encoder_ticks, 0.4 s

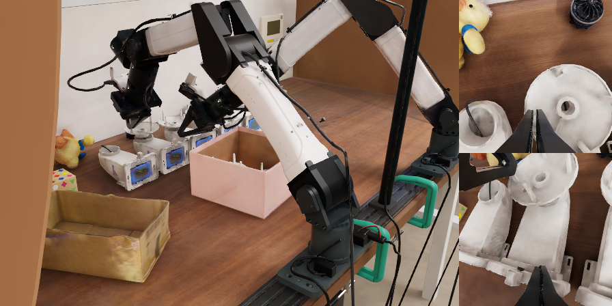R joints 38 130 88 3 3 27, 483 103 86, 66 43 -61, 28 -90 -33, 0. L joints -8 138 122 -41 2 3, 589 172 101, 52 -9 -85, -18 -98 0, 4. Camera -289 807 480, 61 -69 -40, -75 -66 -1
2475,3522,3051,2085,2083,2355,0,1962,3622,3430,1578,2067,2081,4

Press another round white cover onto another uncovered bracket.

2473,3548,3039,2072,2076,2356,0,1957,3645,3417,1571,2062,2080,0
